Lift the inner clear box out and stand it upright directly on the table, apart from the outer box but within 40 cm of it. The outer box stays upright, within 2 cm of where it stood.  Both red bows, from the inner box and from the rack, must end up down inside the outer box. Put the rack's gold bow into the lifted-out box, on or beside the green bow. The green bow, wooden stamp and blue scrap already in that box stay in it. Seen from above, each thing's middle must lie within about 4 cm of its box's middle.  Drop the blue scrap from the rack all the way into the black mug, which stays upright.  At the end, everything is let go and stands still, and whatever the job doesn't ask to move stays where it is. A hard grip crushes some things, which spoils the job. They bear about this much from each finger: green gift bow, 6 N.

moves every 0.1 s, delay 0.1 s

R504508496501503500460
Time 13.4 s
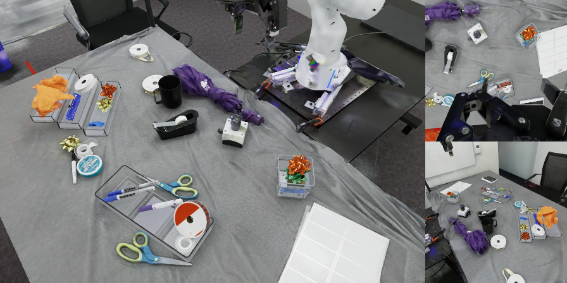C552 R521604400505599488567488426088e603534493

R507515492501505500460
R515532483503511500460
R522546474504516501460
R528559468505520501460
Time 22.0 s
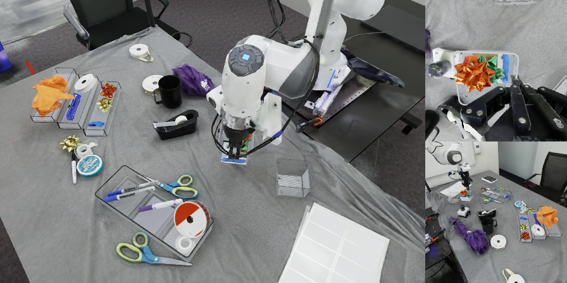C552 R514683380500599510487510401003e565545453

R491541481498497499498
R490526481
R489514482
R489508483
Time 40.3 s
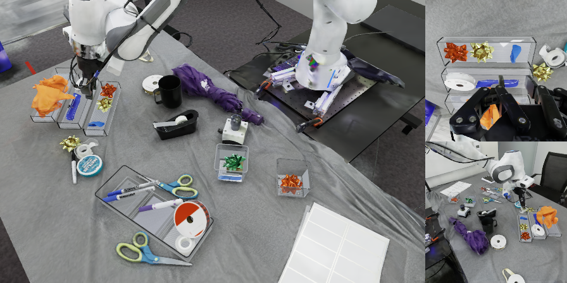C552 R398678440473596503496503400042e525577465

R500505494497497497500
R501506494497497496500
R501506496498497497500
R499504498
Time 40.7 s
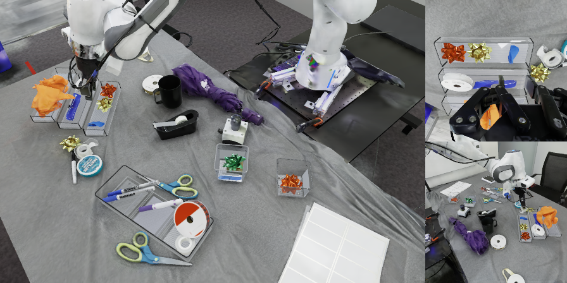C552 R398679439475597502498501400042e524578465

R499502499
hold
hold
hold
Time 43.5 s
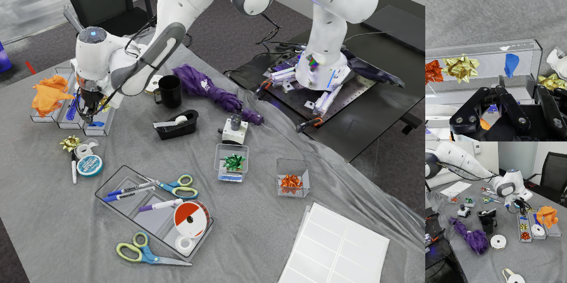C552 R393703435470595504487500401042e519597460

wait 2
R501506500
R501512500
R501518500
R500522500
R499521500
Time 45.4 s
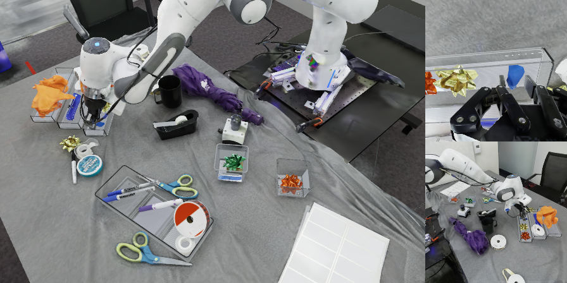C552 R393711435470595504487500401035e517602460

R501499499500500500470
R501500499500500500479
R501500499500500500483
R501500499500500500483
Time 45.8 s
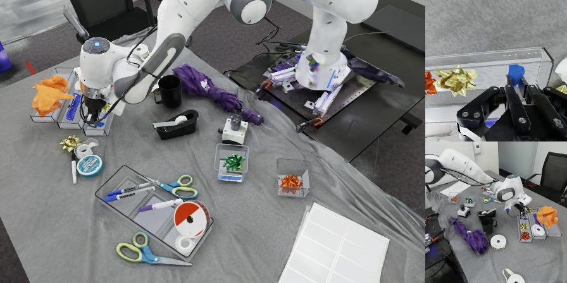C552 R393711435469595504487500401017e518602460

R501500499500500500483
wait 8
R501491501
R502482501
R503470501
R504460502
R510443504
R515429507
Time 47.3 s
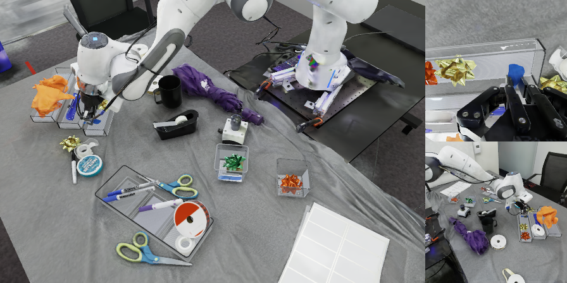C552 R391705434467594503487499401017e518598460

R535426516501499497490
R555428525502499496490
R578451536502499495490
R594470543502499495490
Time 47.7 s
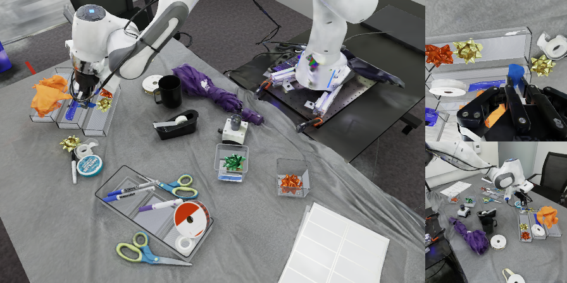C552 R394685436466594503486498401017e523582461

R604486548502498496490
R608495550502498497490
R609496550501498497490
R608494548501498498490
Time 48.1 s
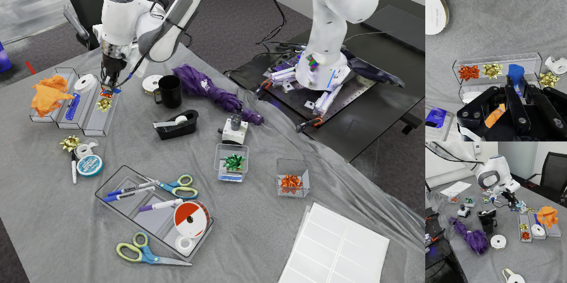C552 R416681447468595504486499401017e535562465

R605491546500498498490
R602490544
R589493538
R576496532
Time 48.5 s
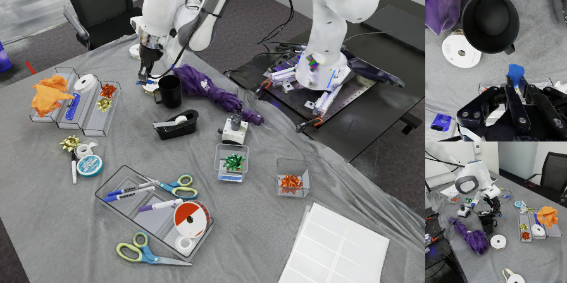C552 R442682460469595505486500401017e548549471

R553500521
R534504513
R519503507
R510500505
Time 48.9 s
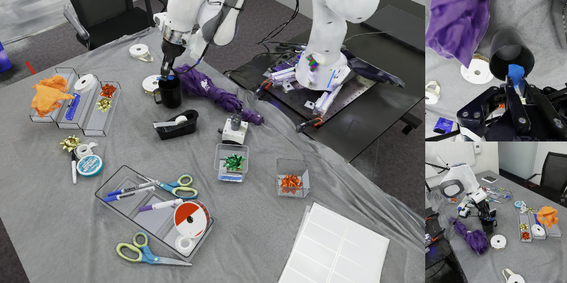C552 R456683465470595504486500401017e556544474

R506498505
R505497506
R505497506
R505497506
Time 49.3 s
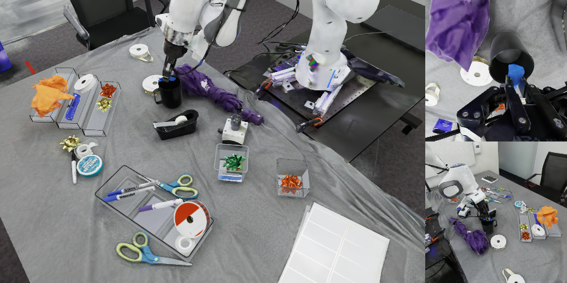C552 R457684465470595503486499401017e556544474

R504497505
R504496503
R503497502
R502498500
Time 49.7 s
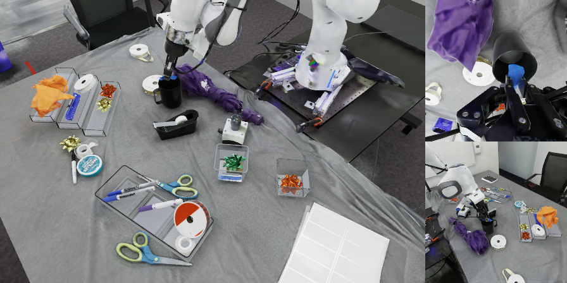C552 R458683466470595504487500401017e556543474

hold
hold
hold
R498506498
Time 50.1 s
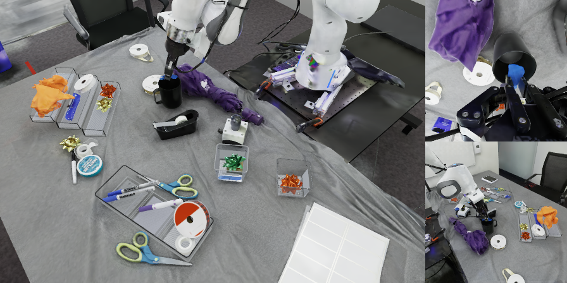C552 R458683466469595504488500401017e557543474

R496512496
R496518496
R496524497
R495529497
R495531497
R494527497
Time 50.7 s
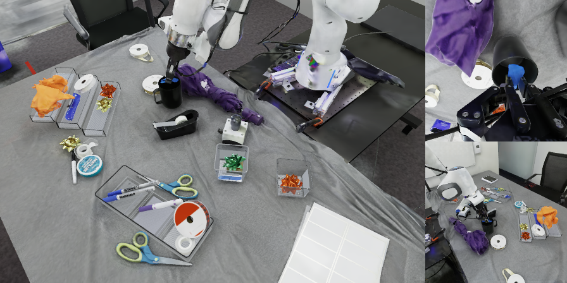C552 R459687466469595504489500401017e554544473

R493524497
R492517496
R491511496
R490508496
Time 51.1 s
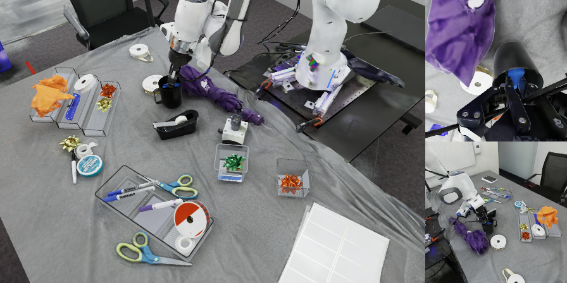C552 R460692466470595504489501401017e551547471

R490506496
R491506496499502500514
R492507496499502500513
R493507497499501500513
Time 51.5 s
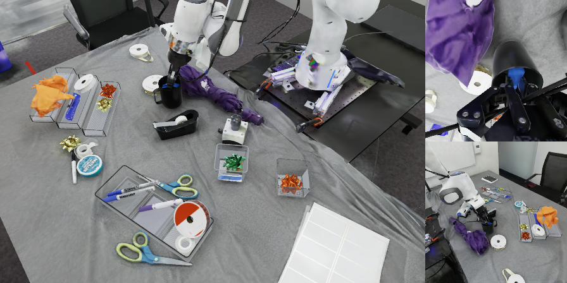C552 R459692466469595504489501401017e550547471

R495506499500501500506
R496503501
R498501501
hold
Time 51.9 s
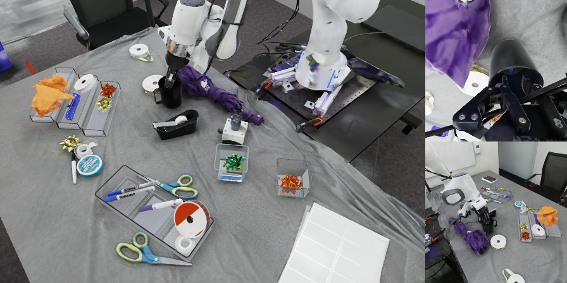C552 R457694465470595504488500401030e548549470

R501498501
R501498501
R501498501
R501498501
R501498501
R502498500
R502498500
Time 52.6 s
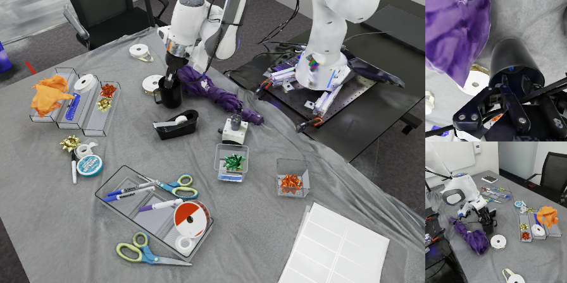C552 R457694465469595504488500401030e548549470

R502498499
R502498499
R502498499
R502499499
R502499499
R502499500
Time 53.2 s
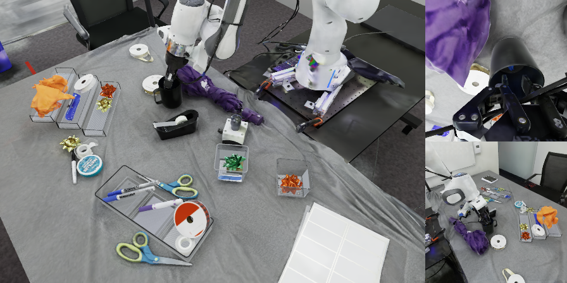C552 R457694465469595504487500401030e548549470

R503500500
R503500501
R502500501
hold
